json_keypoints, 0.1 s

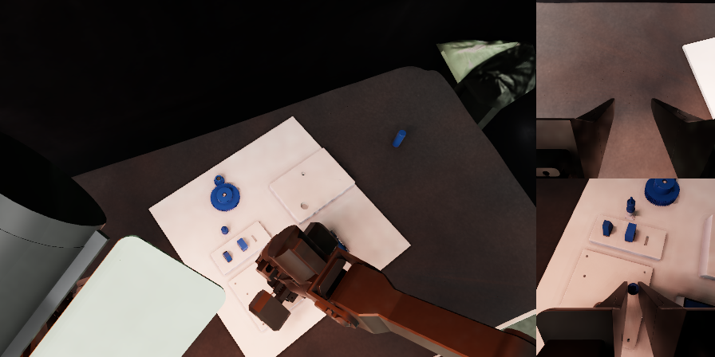R 286 -71 50, 45 28 -85, 53 -85 0, 9. L 358 260 110, 52 0 -85, 0 -100 1, 42. Camera 151 -6 778, 39 -14 -91, -36 -93 -1
{"right": {"points": [231.9, -105.2, 152.2, 278.2, -59.0, 50.5, 293.6, -84.0, 50.5]}, "left": {"points": [295.3, 260.7, 212.0, 357.8, 229.6, 109.7, 357.6, 291.4, 109.4]}}

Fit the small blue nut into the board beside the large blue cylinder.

{"right": {"points": [230.6, -106.1, 147.6, 278.0, -62.9, 45.6, 289.9, -81.9, 45.5]}, "left": {"points": [295.3, 260.9, 212.1, 358.0, 229.5, 109.8, 357.7, 292.0, 109.5]}}
